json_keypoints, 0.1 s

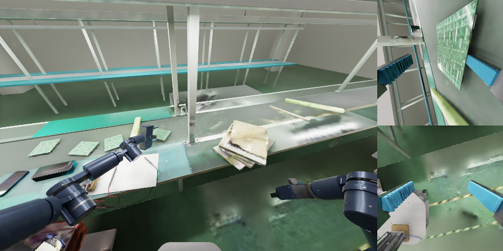R 386 -423 100, 31 1 -95, 2 -100 -1, 92. L 853 255 61, 83 -28 -48, -46 15 -88, 92. Base. Camera 149 1 675, 80 0 -61, 0 -100 0
{"right": {"points": [348.7, -424.6, 214.1, 384.7, -367.2, 100.5, 386.4, -478.9, 99.5]}, "left": {"points": [752.9, 287.7, 118.5, 827.3, 262.6, 11.8, 878.5, 246.4, 110.0]}, "base": [0.0, 0.0, 0.000]}

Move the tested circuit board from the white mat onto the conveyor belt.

{"right": {"points": [348.7, -424.7, 214.2, 384.7, -367.5, 100.4, 386.2, -479.2, 99.6]}, "left": {"points": [745.9, 290.7, 119.5, 820.6, 265.5, 13.3, 871.3, 249.6, 111.0]}, "base": [-0.1, 0.0, 0.000]}
